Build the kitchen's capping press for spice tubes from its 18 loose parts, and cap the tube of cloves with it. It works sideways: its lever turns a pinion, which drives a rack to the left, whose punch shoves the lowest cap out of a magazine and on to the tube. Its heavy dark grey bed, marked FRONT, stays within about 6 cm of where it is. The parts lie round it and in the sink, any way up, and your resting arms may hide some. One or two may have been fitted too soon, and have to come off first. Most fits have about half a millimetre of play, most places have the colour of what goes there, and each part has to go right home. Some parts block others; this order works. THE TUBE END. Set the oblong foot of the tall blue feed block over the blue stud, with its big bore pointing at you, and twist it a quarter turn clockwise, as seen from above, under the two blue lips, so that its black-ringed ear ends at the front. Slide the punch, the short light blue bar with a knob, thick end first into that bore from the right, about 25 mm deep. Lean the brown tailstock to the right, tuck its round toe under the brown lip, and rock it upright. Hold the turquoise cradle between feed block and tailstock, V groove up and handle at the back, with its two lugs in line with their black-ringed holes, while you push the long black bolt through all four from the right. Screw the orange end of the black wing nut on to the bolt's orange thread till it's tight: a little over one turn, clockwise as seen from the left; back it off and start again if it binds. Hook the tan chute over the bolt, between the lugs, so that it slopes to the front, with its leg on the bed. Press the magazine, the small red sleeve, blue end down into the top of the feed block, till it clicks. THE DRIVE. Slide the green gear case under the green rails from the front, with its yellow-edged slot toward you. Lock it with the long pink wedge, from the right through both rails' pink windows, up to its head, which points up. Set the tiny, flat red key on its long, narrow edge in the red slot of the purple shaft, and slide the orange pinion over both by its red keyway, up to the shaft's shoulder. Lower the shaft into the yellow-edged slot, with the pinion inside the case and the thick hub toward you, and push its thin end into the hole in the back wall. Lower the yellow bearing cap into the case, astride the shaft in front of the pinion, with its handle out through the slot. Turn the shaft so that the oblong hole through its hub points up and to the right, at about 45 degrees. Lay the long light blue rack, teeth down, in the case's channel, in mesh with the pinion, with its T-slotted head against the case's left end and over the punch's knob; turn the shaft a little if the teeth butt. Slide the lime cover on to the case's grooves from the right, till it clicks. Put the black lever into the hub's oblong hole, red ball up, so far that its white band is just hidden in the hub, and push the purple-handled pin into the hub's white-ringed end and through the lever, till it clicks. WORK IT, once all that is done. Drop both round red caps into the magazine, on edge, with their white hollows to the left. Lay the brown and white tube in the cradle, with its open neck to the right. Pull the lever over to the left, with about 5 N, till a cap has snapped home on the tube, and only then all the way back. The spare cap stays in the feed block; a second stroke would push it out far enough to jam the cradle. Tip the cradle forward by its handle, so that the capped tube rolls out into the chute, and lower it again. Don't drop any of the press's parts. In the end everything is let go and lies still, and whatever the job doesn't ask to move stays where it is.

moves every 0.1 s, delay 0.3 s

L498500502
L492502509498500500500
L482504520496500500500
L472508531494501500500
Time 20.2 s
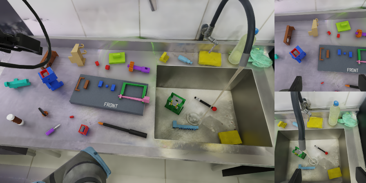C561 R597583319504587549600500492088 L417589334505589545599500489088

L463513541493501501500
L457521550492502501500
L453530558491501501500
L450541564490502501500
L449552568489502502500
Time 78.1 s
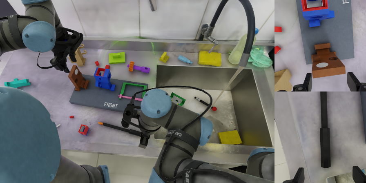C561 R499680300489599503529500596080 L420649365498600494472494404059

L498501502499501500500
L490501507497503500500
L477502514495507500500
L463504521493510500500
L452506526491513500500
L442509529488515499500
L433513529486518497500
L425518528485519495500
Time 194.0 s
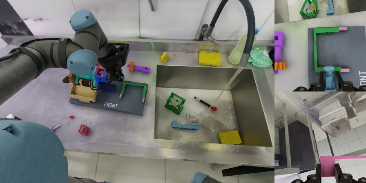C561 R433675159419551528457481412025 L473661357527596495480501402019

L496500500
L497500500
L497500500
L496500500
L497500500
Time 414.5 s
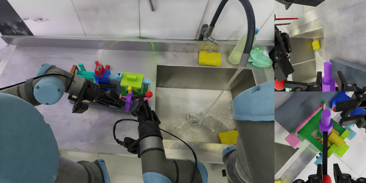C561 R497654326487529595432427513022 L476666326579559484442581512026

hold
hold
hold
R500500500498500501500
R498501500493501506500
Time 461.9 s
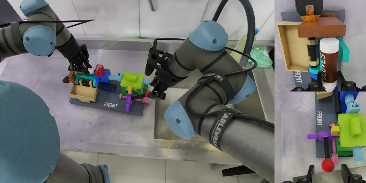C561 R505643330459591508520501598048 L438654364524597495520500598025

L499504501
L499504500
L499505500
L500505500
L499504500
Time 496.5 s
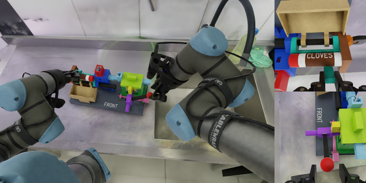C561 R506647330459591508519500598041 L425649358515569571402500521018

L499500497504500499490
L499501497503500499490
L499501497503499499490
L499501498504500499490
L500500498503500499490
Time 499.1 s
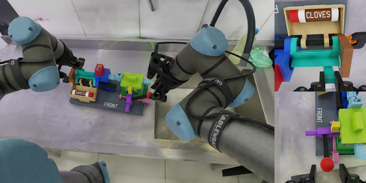C561 R506647330459591508519500598041 L427651367506596528402500520018

L501503504493500501490
L501503504494500501490
L501503503494500501490
L501502502495500501490
L501502502496500501490
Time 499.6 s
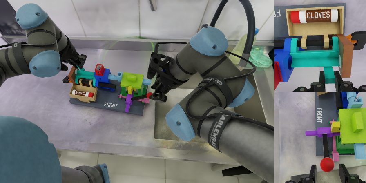C561 R506647330459591508519500598041 L427652369504598517402500520018

L501502502496500501490
L501502502496500501490
L501502502496500501490
L501502502496500501490
L501502502496500501490
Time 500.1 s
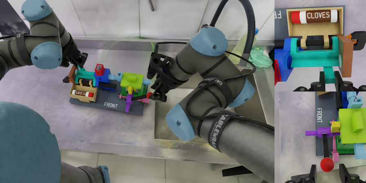C561 R506647330459591508519500598041 L428652370502599510402500520018

L501502502496500500490
L501502502497500500490
L501503502496500500490
L501503502496500501490
L501502502496500501490
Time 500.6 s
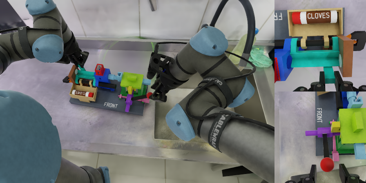C561 R506647330459591508519500598041 L428653370501600505402500520018

hold
hold
hold
hold
L500501500500500500514
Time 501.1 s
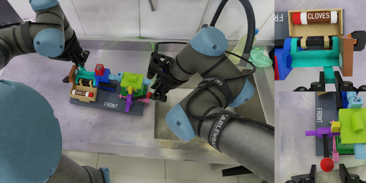C561 R506647330459591508519500598041 L428654371500600501402500520018

L500501500500500500509
L500501500500500500509
hold
hold
hold
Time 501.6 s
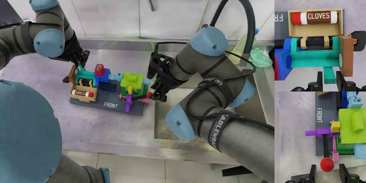C561 R506647330459591508519500598041 L428654371500600501402500520027

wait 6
L500495500
L500490500
L500484500
L500482500
L500483500
L500484500
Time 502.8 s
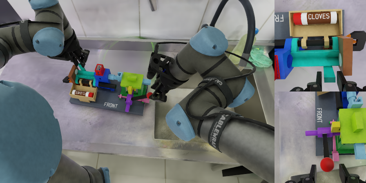C561 R506647330459591508519500598041 L428651371500600500402500520027

L500485500
L500489500
L500495500
hold
hold
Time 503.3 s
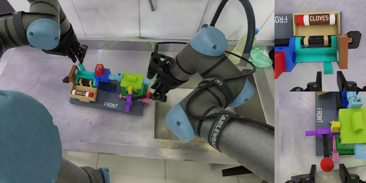C561 R506647330459591508519500598041 L428646371500600500402500520027

hold
hold
hold
hold
hold
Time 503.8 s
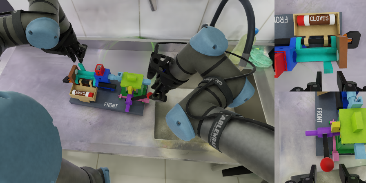C561 R506647330459591508519500598041 L428645371500600501402500520027

hold
hold
hold
hold
hold
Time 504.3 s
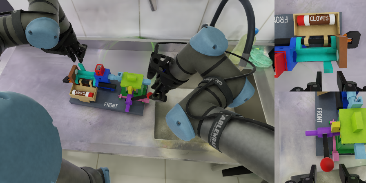C561 R506647330459591508519500598041 L428645371500600501402500520027

hold
hold
hold
hold
hold
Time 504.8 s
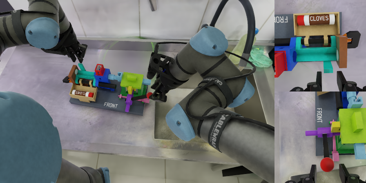C561 R506647330459591508519500598041 L428645371500600501402500520027

done
